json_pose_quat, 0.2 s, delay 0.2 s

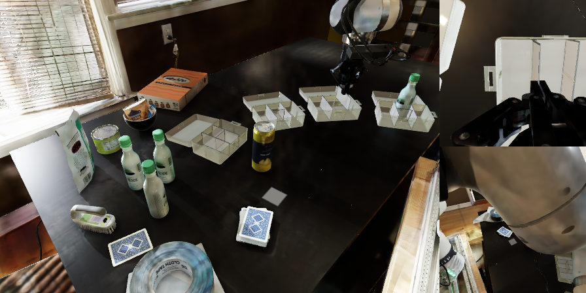R 388 -500 96, -3 3 -100, 77 64 -1, 5. Camera 195 495 546, 49 -63 -60, -80 -60 -3
{"arm": {"position": [0.388, -0.500, 0.096], "rotation": [0.022, -0.423, -0.906, -0.006], "gripper": 0.005}}

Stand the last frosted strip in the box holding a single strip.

{"arm": {"position": [0.390, -0.497, 0.095], "rotation": [0.021, -0.427, -0.904, -0.017], "gripper": 0.000}}
